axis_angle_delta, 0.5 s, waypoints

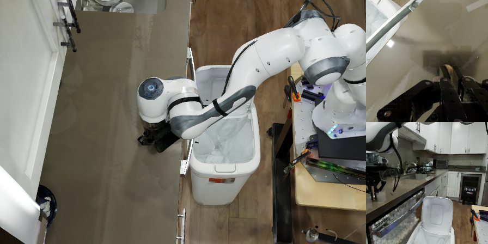R 653 222 16, 0 0 -100, 71 71 0, 12. Camera 525 849 1403, 3 -45 -89, -100 -8 1

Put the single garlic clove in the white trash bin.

position: -4.3 -1.5 5.8; rotation: -0.03 0.14 0.99 2.4; gripper: 0.0
